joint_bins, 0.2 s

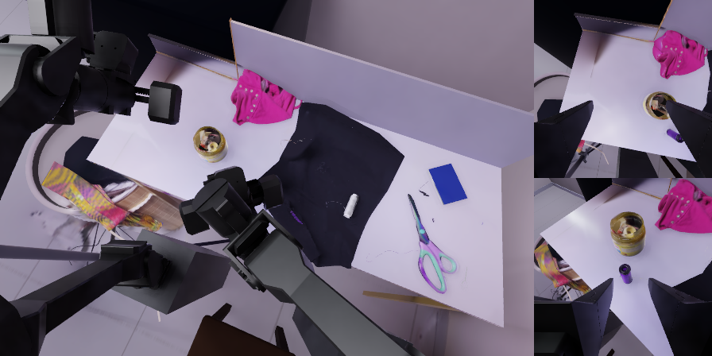R joints 67 99 58 -2 14 23, 213 154 99, 49 56 -67, 66 -74 -13, 40. L joints 19 71 68 -57 4 8, 288 336 202, 49 9 -87, 18 -98 0, 86. Camera 99 20 627, 30 11 -95, 37 -93 0

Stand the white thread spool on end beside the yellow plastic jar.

125 133 158 80 122 149 118 128 128 128 128 128 128 254
